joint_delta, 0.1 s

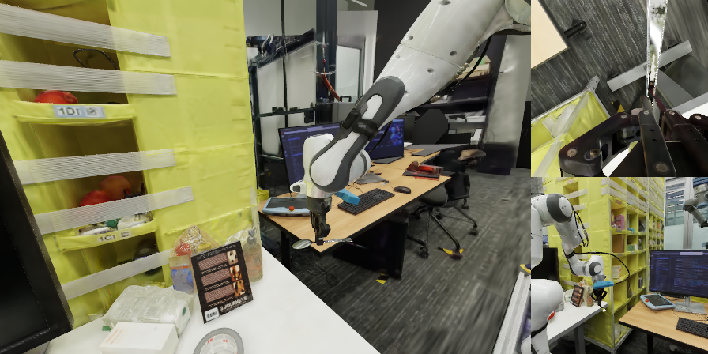R joints 28 11 -15 -137 6 146 -52, 485 100 103, -2 -1 -100, -86 52 1, 8. Camera 112 555 490, 79 -55 -27, -58 -81 -6

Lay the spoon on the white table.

R563445534433477528663493
